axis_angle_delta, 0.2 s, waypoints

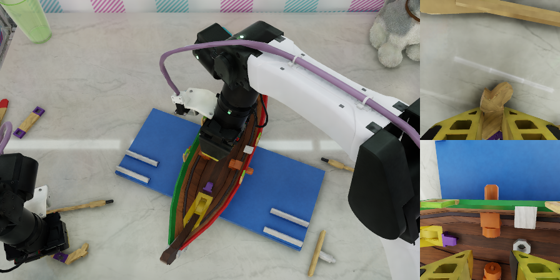R 319 8 100, -16 26 -95, 89 -38 -25, 29. L 146 320 15, -2 0 -100, 34 -94 -1, 14. Camera 12 2 714, 46 3 -89, 1 -100 -2

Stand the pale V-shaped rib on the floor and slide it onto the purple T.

right position: 1.0 -2.0 7.0; rotation: 0.95 -0.31 0.00 11.3; gripper: 3.0
left position: 1.0 -1.0 5.0; rotation: 0.45 -0.79 -0.40 10.2; gripper: 0.0
